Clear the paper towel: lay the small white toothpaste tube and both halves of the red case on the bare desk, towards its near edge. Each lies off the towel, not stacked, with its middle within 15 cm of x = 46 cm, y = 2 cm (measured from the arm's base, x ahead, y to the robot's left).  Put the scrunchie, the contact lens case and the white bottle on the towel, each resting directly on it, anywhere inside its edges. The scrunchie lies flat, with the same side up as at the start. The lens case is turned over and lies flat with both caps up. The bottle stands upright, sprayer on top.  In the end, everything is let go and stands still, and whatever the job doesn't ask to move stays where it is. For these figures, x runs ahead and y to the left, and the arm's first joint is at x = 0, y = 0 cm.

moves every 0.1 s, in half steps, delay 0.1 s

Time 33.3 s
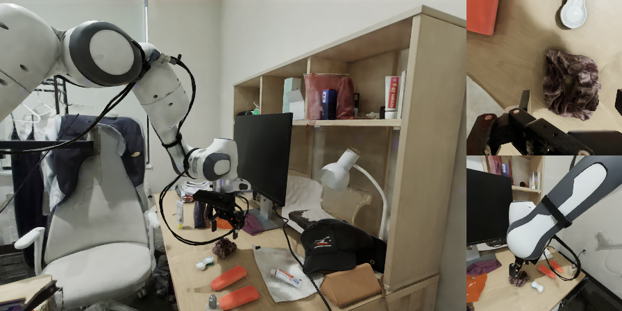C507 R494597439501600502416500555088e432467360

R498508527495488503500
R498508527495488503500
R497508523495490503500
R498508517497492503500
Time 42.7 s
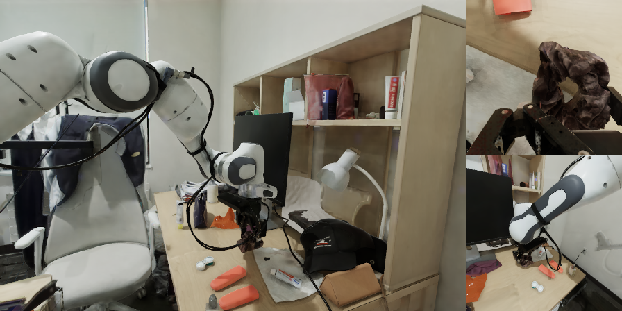C507 R518600434501600499445501584069e439479363

R569522488501532504490
R564530491503526503490
R559532496503524503490
R549530499503520503490
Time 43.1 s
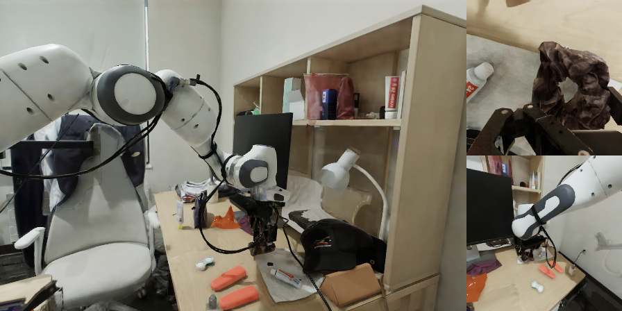C507 R528602432501600499459501591069e443486363

R539528501501514504490
R531526503501510504490
R526524504501508504490
R523522503503506503490
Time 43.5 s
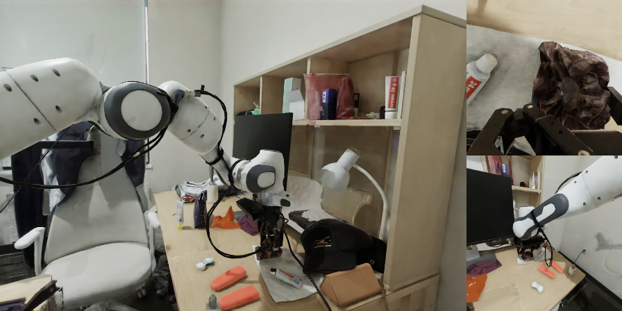C507 R533606431501600499465501594069e446492364

R519518502503506503490
R518518500
R516518500
R516518500
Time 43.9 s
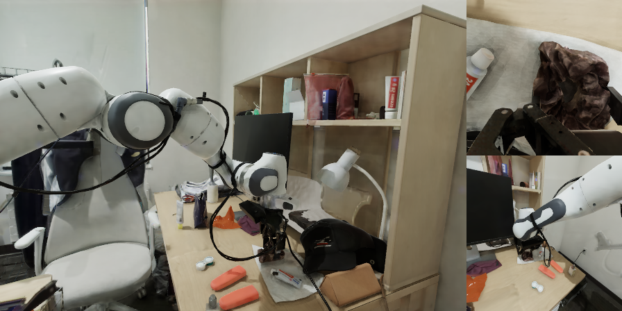C507 R535608432501600499467501594069e447497364

R512514499
R510510498
R506506499
R503504497
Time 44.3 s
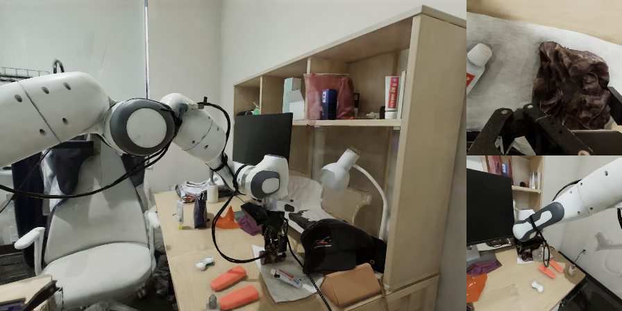C507 R536610432501600499467501594069e448499364

R503502497
R503504497
R503502497
hold
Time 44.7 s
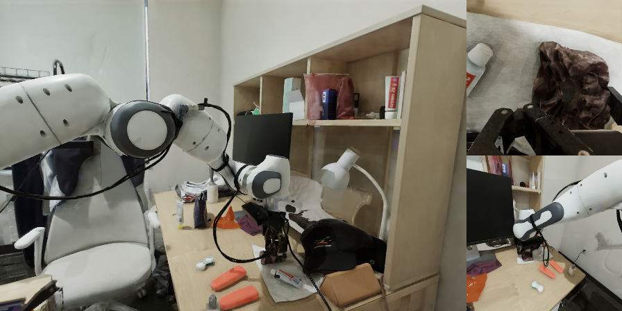C507 R537610432500600500469500595069e448500364

hold
hold
hold
hold
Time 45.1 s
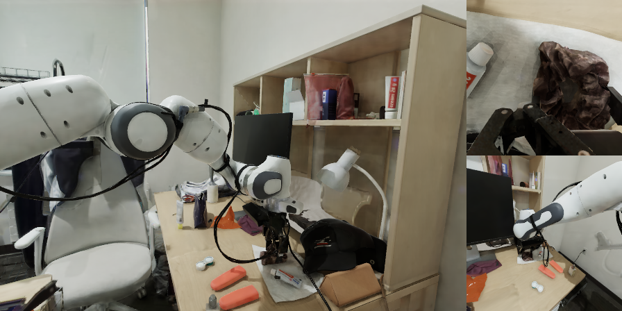C507 R537611431500600500469500595069e448501364

R498500500500498500517
R498500500500498500517
R498498500500498500517
R498498500500500500511
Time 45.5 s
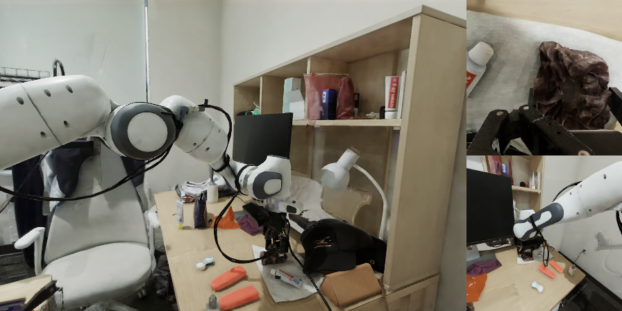C507 R537610431500600500468500595084e448501364

R498476500
R498452499
R499422486501512496500
R499396471502522491500
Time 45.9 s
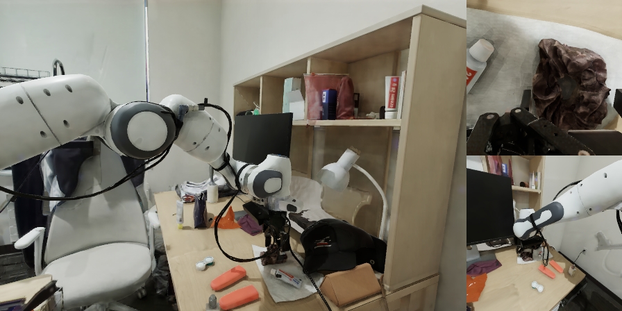C507 R538607432501600501468499595086e448498363

R494404450501536487491
R491420434500544484491
R487450427500548482488
R480472425499550480500
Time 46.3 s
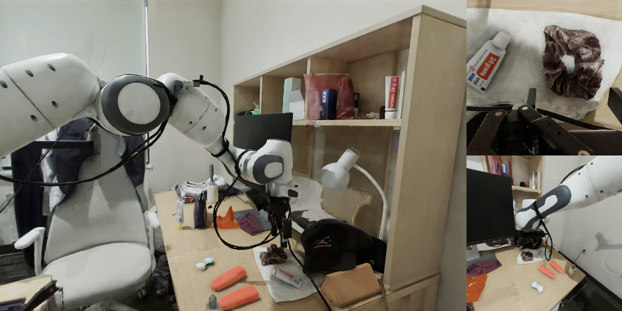C507 R541596428506600502482499598077e446489362

R478486425499552480491
R479492427499552478495
R481494426497552478491
R483494428497550478495
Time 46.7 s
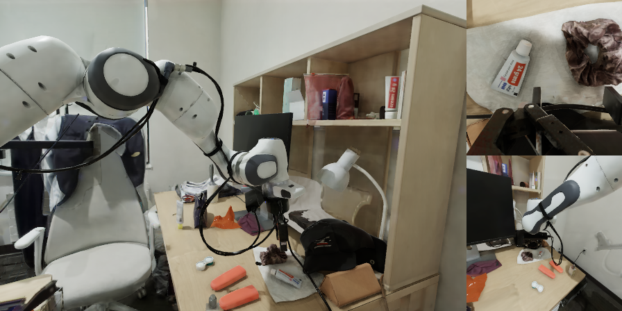C507 R542594419516599499506500600068e441480362

R485496429495548479492
R487496435495544479500
R487496445495536481500
R488498456496528484495
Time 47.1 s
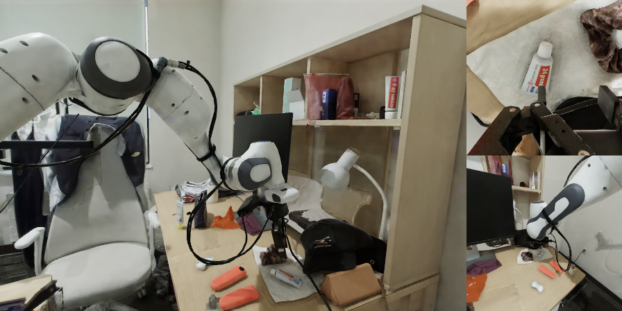C507 R542596411523597492529501596059e437477364

R487500462497522486495
R490500465497518488500
R491500469495516489500
R493502471495516489500
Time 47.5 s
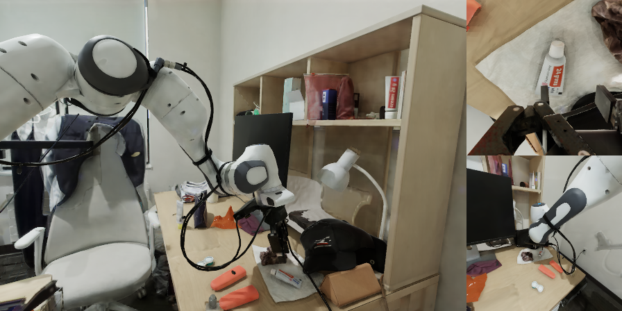C507 R541597407526596488539501592054e434476366

R494504473497516488500
R494506477497512488500
R498504482498508490500
R499502486498504492500
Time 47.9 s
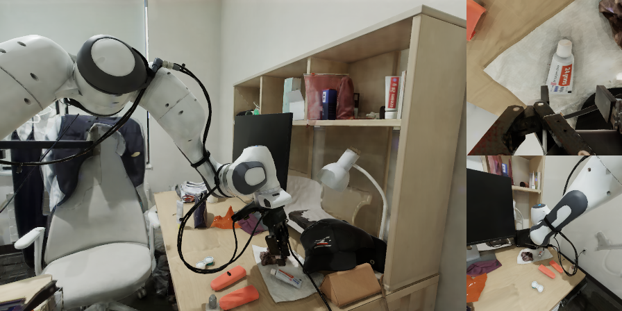C507 R541598405527595485545501589054e433476367

R499500488498504492500
R500500490498502492500
R498500490498502492500
R496500493
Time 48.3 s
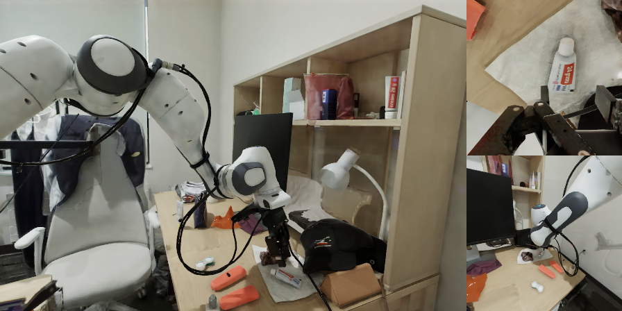C507 R541598404529595485546501589054e433476367

R495500495
R495496497
R497494497
R498494499
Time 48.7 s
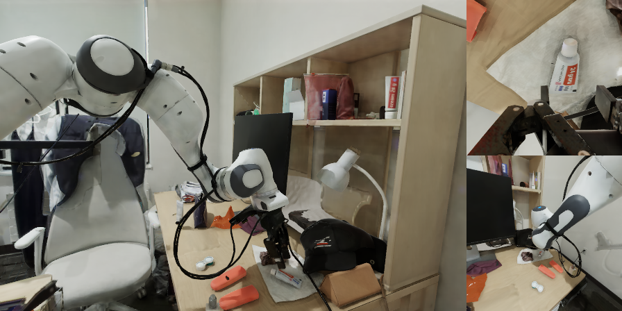C507 R541599403531594484546500589054e432476368

R498494499
R498494500
R498496500
hold
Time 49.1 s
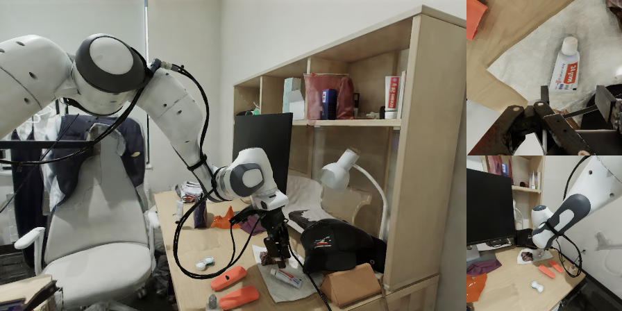C507 R541598403531594484547500588054e432475368

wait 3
R498520500
R498534500
R499546502
R503542505
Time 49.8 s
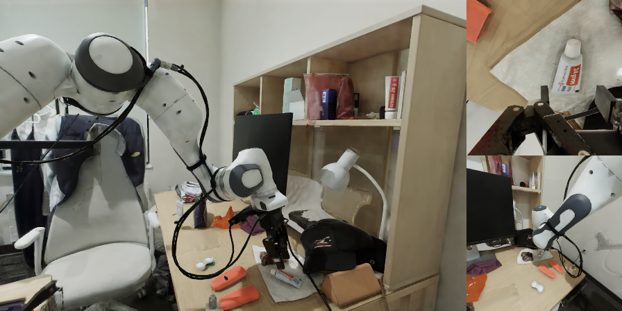C507 R540599403530594484547501588054e432475368

R510542506
R512540505
R514536507
R514536509
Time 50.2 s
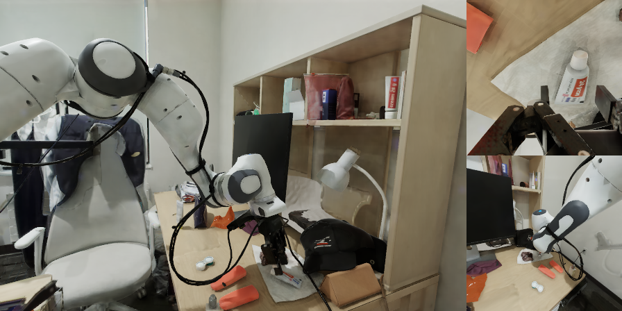C507 R539603402530594483546502589054e432477369

R514530509
R517530510
R517530510
R519530510
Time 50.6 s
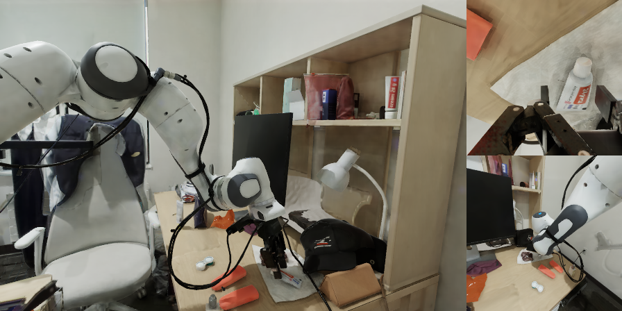C507 R538606402530594483546502589054e433479369

R519528510
R519522510
R521518511
R521516511
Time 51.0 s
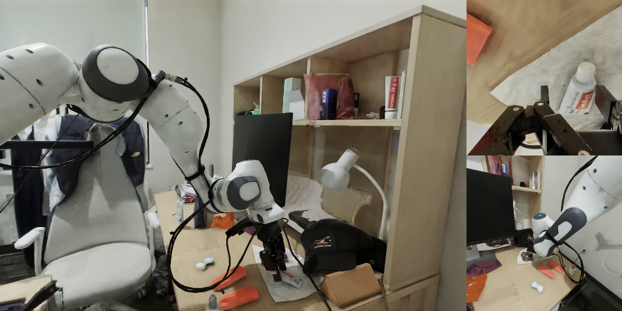C507 R538607402530594483546502589054e433479370

R521516511
R519516512
R517516510
R512512507
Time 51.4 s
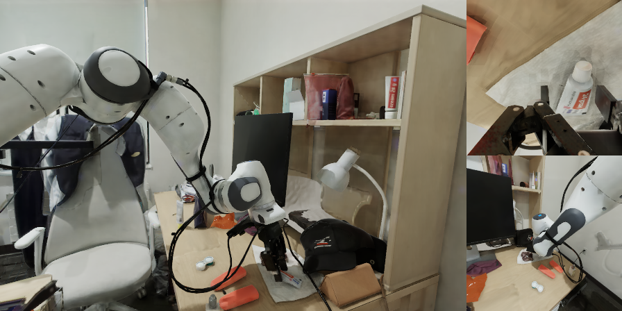C507 R539608402530594483546501589054e434480370

R508508506
R503502503
hold
R496496501
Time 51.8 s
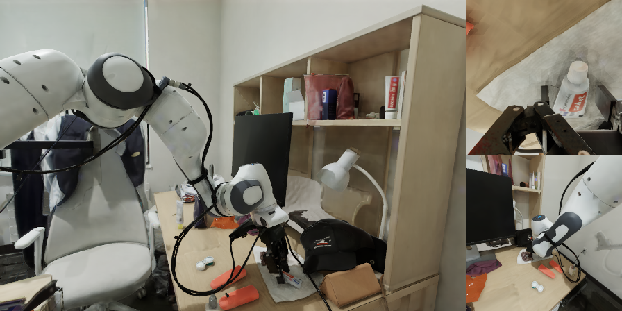C507 R541610403531594484546500589054e435483370

R496496499
R496498499
R496498499
R496498499
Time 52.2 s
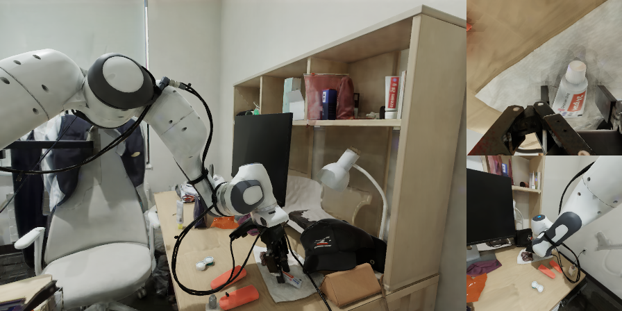C507 R541610403531594484547500588054e435483370

R496498499
R496498499
R496498499
R496498499
R495498497
R495498497
R495498497
R495498497
R495498497
R495498497499500502460
R496498499500500502460
R496496499500500502460
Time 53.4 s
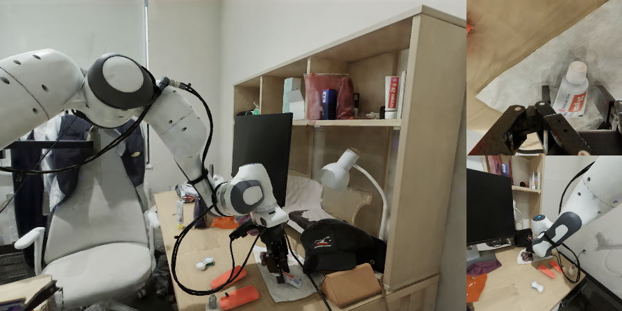C507 R541610403530594484547500588046e435483370

R498496499500500500460
R498496499498500500469
R500498500498500500469
R500486500498500500469
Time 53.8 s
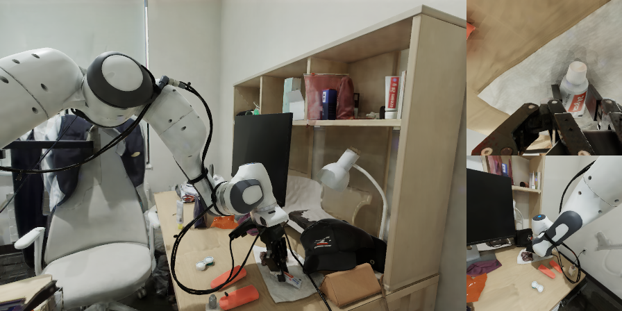C507 R541610403530594484547500588031e435482370

R500474500
R501454498
R501436498
R501448494
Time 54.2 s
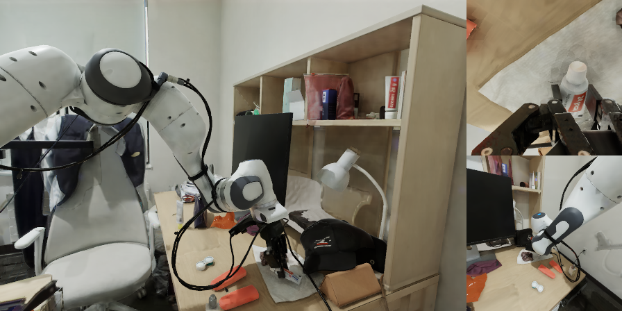C507 R540605404530594485547500588031e434480369

R500466492
R500486490
R502498489
R504502491
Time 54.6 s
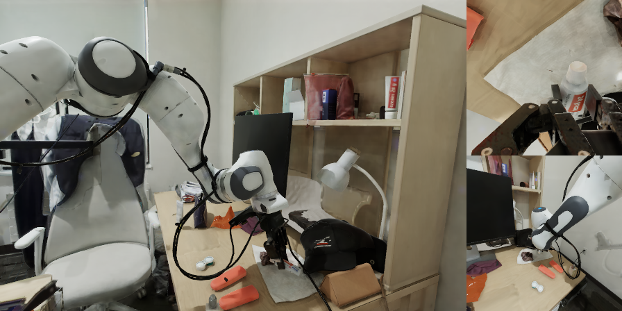C507 R540601404529595485547499588031e433476368

R506500492
R507498494
R507498496
R505500497
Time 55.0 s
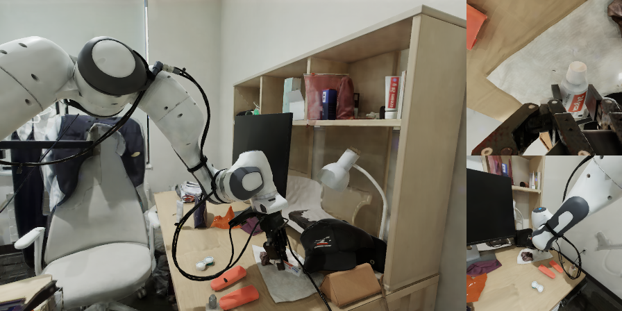C507 R540601404529594484547500588031e433476368

R504502499
R504502499
R504502499
R502504501
